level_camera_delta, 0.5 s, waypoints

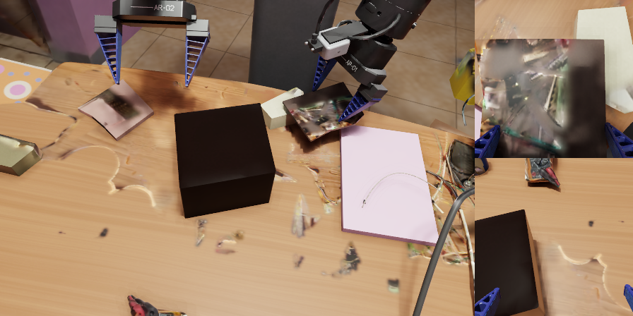R -116 356 419, -1 61 -79, -100 1 2, 103. L 190 460 489, -36 92 -17, -42 0 91, 88. Camera 519, 3 79 61, 100 -4 0

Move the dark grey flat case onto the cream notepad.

L446502531499560501459
